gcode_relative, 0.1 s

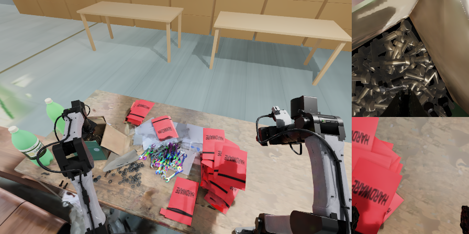R 274 -347 323, 50 2 -87, 1 -100 -1, 94. L 504 505 102, 26 16 -95, 85 -50 15, 7. Camera -123 46 867, 70 -3 -71, -5 -100 0

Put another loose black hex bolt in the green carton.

T2 G91 G1 X-1.3 Y-2.7 Z-6.6 A-0.2 B0.8 C1.1 S0.0
